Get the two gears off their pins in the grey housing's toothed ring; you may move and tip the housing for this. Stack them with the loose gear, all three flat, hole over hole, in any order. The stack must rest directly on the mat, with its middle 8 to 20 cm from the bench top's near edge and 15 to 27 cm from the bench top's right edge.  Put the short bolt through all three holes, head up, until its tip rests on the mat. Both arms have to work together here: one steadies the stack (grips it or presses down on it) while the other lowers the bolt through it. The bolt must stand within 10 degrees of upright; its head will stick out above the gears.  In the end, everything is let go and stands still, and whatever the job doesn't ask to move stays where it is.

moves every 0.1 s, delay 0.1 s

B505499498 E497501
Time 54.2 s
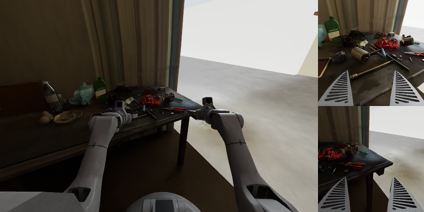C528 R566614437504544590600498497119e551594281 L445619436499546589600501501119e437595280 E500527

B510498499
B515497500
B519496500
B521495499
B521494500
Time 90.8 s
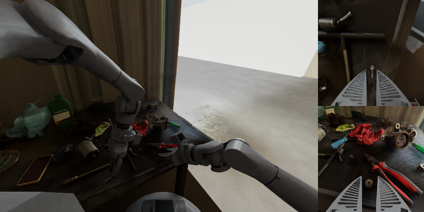C528 R506641376454566559578499563039e597591264 L447639346472594480555498417024e451492323 E500527

R497504499 L500510498
R497503498 L500510499e510505501
R497502498500499500495 L500507499e512502500
R497502498500499500495 L503502501
R498501498500500500494 L502500502500500500495
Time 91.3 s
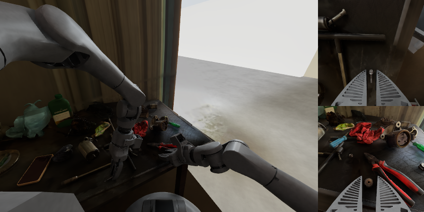C528 R505642376453566559578498563035e597591264 L447642345472594480555498417024e454494324 E500527

R498501498500500500494 L501500501500500500495
R498501498500500500494 L499501500500500500494
R499501499500500500494 L499501499500500500494
R499500500500500500494 L500500499500500500494
R499500500500500500494 L500500500500500500495
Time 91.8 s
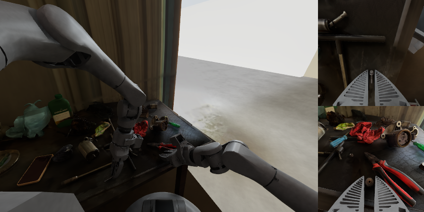C528 R505642376453566559578498563025e597591264 L447642345472594480555498417013e455494324 E500527

R500500500500500500494 L500500500500500500495
R501500500500500500494 L500500500500500500495
R501500500500500500495 L501500500500500500495
R500499500500500500495 L500500500500500500507
R500492500500500500507
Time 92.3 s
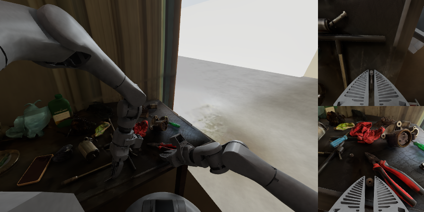C528 R505642376453566559578498563022e597591264 L447642345472594480555498417011e455494324 E500527

R500485500
R503478504500499500500 L500496500
R504475507 L500492500
R512483517500495500500 L500485499
R519492526500491500500 L500479499e504483493
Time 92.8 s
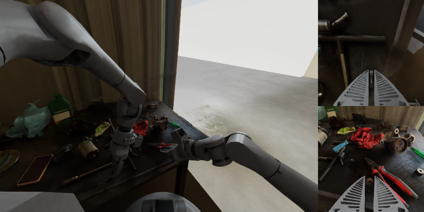C528 R505634377452566558576499565022e598590267 L447641346472594480555499417011e455492323 E500527

R521496526501494499500 L500483500e506486494
R521496527501495499500 L500483502
R520499528500492499500 L501480500
R521497529501493499500 L500481500
R521495531502494500500 L500489500
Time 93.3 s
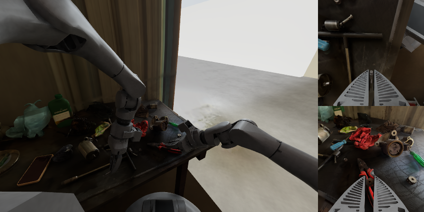C528 R515634389444567549566499575022e605581278 L447631345472594479556498417011e456485320 E500527

R522496532501492500500 L500496500
R521496529501493500500 Le508497498
R521493531502494500500 Le509497498
R520497530501493500500 L502499501
R516495527501495500500
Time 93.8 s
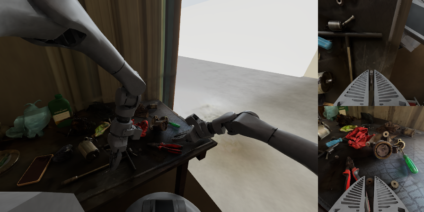C528 R524635400438567542556499583022e606575287 L447630346472594480555499417011e457483319 E500527

R513495525501497501500
R511498520
R510499518501498500500
R506499512
R505499511
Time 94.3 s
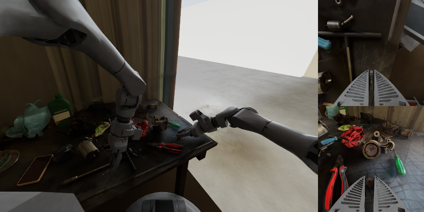C528 R531635411436566540552498586022e602572295 L447630345472594479555498417011e458483319 E500527

R504500509
R504500508
R503500506
R503501506
R502501505
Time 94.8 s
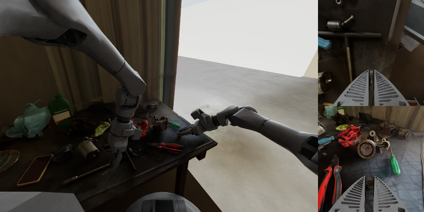C528 R533636414436566540552498586022e600571297 L447630345472594479555498417011e458483319 E500527

R501502504
R501503502
R500502501
hold
hold
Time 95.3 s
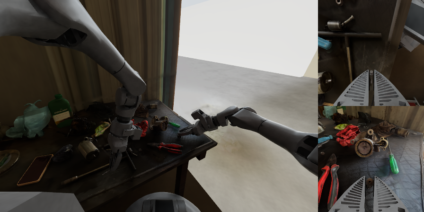C528 R534637415436566540552498586022e598571298 L447630345472594480555498417011e457482319 E500527

hold
hold
R499500500500500500522 L507488505506499495500
R500500500500500500522 L515476510511498489500
R500500500500500500514 L511479509509499491500
L515482512510499490500
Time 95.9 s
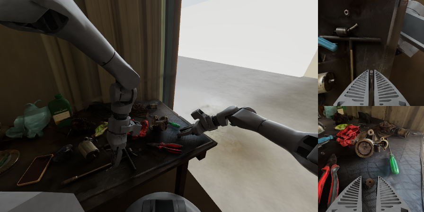C528 R534637415436566540551498586041e598572298 L450625348480597487556501417011e450476315 E500527

L521482514512498488500
R500504500503500507500 L526482518514498485500
R500507500507500514500 L529485520514498485500e453489481
R501511498508500515500 L531489521514498485500e454499485
R501512497508500514500 L533492521513498485500
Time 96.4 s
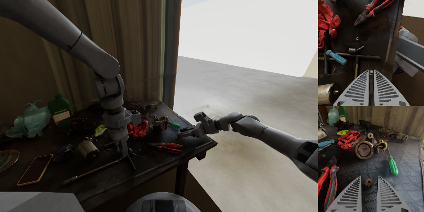C528 R534639416428553544551498586042e596575296 L463617357504599511560506420011e431467306 E500527

R500506499505501509500 L522496513508499490500
R499504499502501505500 L520498513508499490500
R500502501501501503500 L526498518511499488500
L522498512508499490500
R500498501500500501495 L523500511507499490500e475519499
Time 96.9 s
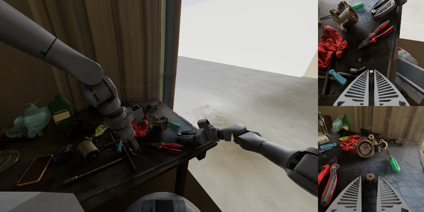C528 R534642415424545547551498586042e591579295 L474615365521594527563508423011e419470303 E500527

R500498501500500501495 L527501517510499488500e471527501
R500498502500501501494 L523502511507499490500
R500498502500501501494 L523502510507498489500
R501498501500501501494 L528501517510499487500
R502500501500501500494 L521503509506499490500
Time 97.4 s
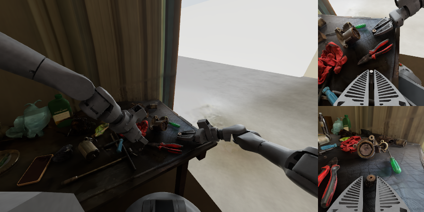C528 R533642415423544547551498586032e590579296 L486615375539581543566508425011e408482303 E500527

R502500501500500500494 L520504509506499489500e484530504
R501500501500500500494 L526502515510499486500e482540505
R499498501500500500494 L529503515511498483500
R498498500500500500494 L527503513510498483500
R501501500500500500494 L523502513510499483500
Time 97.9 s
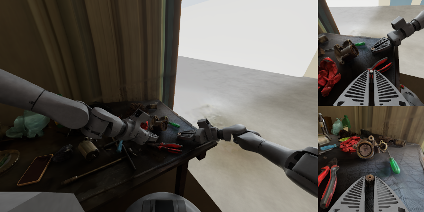C528 R533641415423544547551498586023e590579296 L497614381554564555568505427011e402497306 E500527

R501502500500500500495 L521501512510499484500
R500501499500500500495 L521504515507499488500
R500501499500500500507 L524507518504499492500
L527508521502500497500
L527509522e520516516
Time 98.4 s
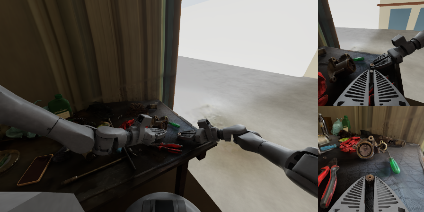C528 R533641415423544547551498586023e590579296 L509614391564543563570501429011e405514313 E500527

L520505515e512511509
L518511513
L523509519
L520505515
L520508514
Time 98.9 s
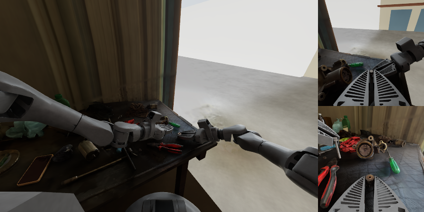C528 R533641415423544547552498586023e590579296 L520616402564543564570501429011e415519320 E500527

L523507520
L518506513
L515508510e511512504
L515507512e511513504
L514510510
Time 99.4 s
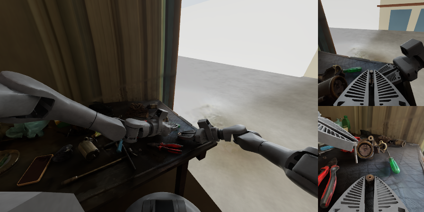C528 R534641415423544547552498586023e590579296 L528617410564542564570501429011e422522323 E500527

L512510507
L510507507
L508506506
L507505504
L507504503
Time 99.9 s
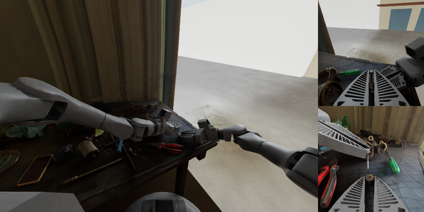C528 R534641415423544547552498586023e590579296 L533620415564543564570501429011e428526325 E500527

L505503502
L503504500
L501506500
L502507500
L502504500
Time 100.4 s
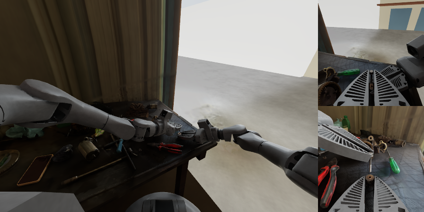C528 R534641415423544547552498586023e590579296 L533623415564543563570501429011e430527326 E500527

L502501499
L502499500
L502499500
L502499500
L502498500
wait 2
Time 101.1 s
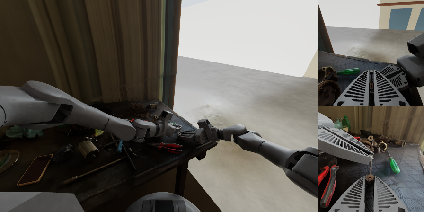C528 R534641415423544547552498586023e590579296 L534623415564543563570501429011e430528326 E500527

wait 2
L499502499
L498504499
L498505499
L498505500
L499505500
L499506500
L499504500
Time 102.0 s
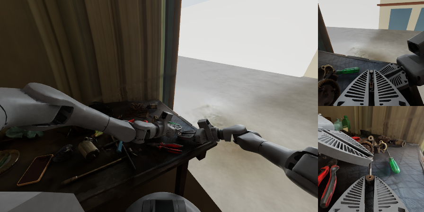C528 R534641415423544547552498586023e590579296 L534625415564543563570501429011e430529325 E500527

L499502499
hold
hold
hold
hold
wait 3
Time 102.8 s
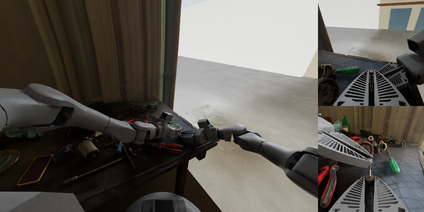C528 R534641415423544547552498586023e590579296 L534626415564543563570501429011e431530325 E500527

hold
L500501500
L500502500
L500504500
L499505500
L499505500
L500505500
L501505499
L501505499
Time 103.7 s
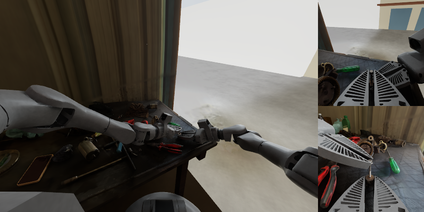C528 R534641415423544547552498586023e590579296 L533627415564543563570501429011e431531325 E500527

L500505499
L500505499
L500504500
L500503500
hold
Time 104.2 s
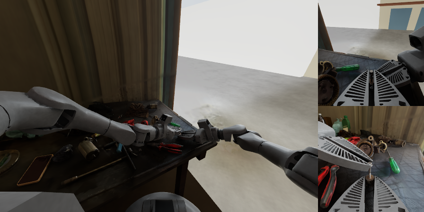C528 R534641415423544547552498586023e590579296 L533628415564543563570501429011e432532325 E500527

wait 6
L500502500
L500504500
L500505500
L500506500
L500505500
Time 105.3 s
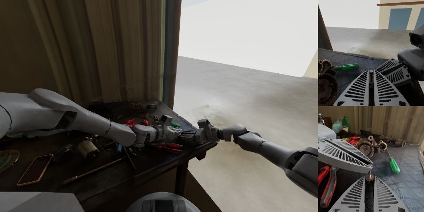C528 R534641415423544547552498586023e590579296 L534630415564543563570501428011e432533325 E500527

hold
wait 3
L500501500
L500503500
L500505500
L500506500
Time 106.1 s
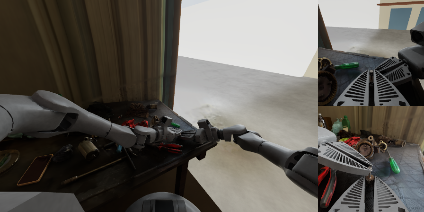C528 R534641415423544547552498586023e590579296 L534632415564543563570501429011e433534325 E500527

L500506500
L500505500
L499503500
hold
hold
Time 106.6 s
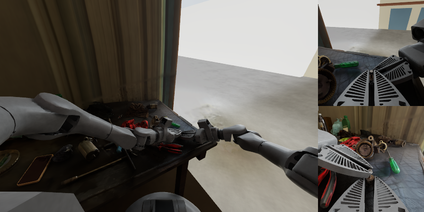C528 R534642415423544547552498586023e590579296 L534633415564543563570501429011e434536325 E500527

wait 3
R500500500499500500521 L500501500500500500517
R500500500500500500521 L500501500500500500517
R499498501500500500513 L500500499500500500512
R499498501
R500498501
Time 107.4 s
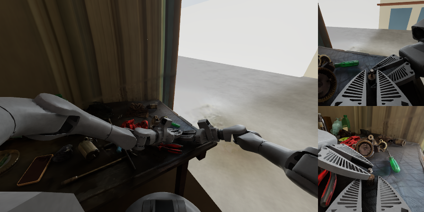C528 R534642415423544547552499586042e591579295 L533634415564543563570501429027e433536325 E500527

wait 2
R506494497 L495495495
R512490492 L489491490
R521484489 L484483486
R525479487 L481476484
R529474485 L478468482
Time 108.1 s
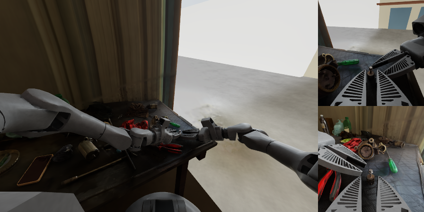C528 R539635411423544546551499586042e598578290 L528629408564543563570501428027e426531324 E500527

R531472483 L476465481
R520483489 L484477490e474485489
R508497494 L493490499e487497494
R500500498 L498499501
hold
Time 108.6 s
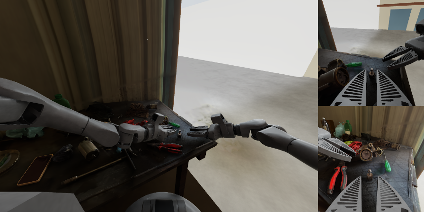C528 R547628407424545547552498586042e608575285 L522620404564543563570501429027e416524320 E500527

hold
hold
hold
hold
hold
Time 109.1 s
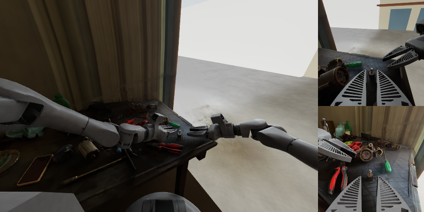C528 R547628407424544547552499586042e608575284 L522620404564543563570501429027e416524320 E500527

hold
hold
hold
hold
hold
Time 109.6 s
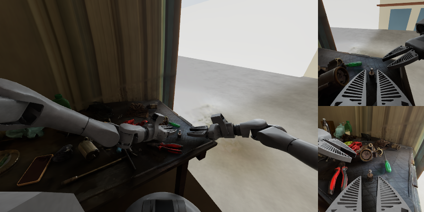C528 R547628407424544547552499586042e608575284 L522620404564543563570501429027e416524320 E500527

hold
hold
hold
hold
hold
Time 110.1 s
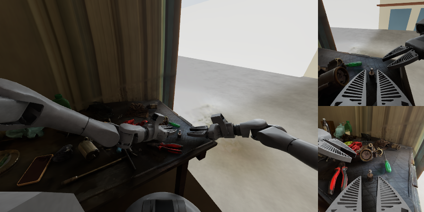C528 R547628407424544547552499586042e608575284 L522620404564543563570501429027e416524320 E500527

done
